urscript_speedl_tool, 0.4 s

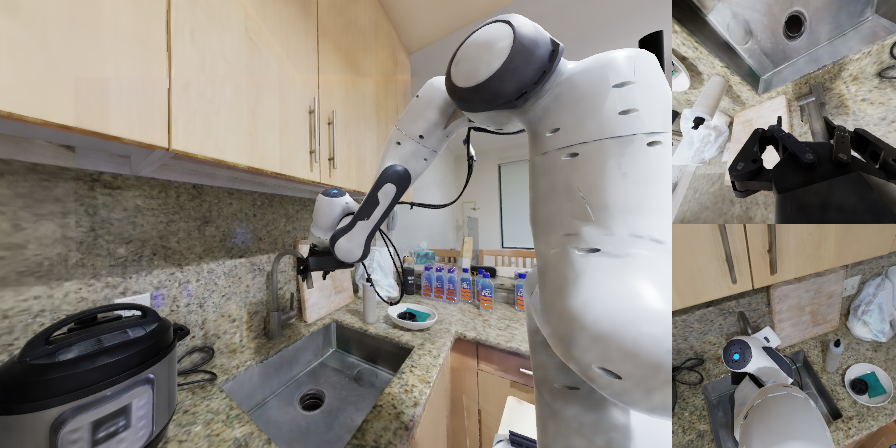R -83 183 750, -21 80 57, -93 1 -36, 70. Camera 590, 0 -1 100, 100 2 0

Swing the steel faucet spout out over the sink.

speedl(in_tool([0.018, 0.003, -0.018, 0.00, -0.01, 0.00]), a=5)
rq_move(52)
